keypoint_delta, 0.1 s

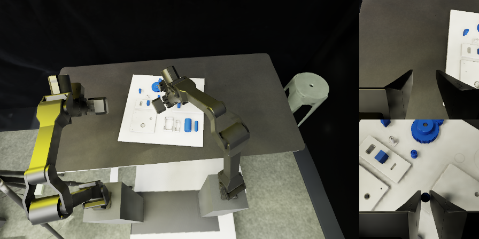R -46 791 514, -25 89 38, 85 1 53, 9. L -359 683 419, -5 82 57, 100 0 8, 32. Camera 865, 0 88 47, 100 0 0

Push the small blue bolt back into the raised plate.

R510499508513501506498501495 L500500500496500500504500500
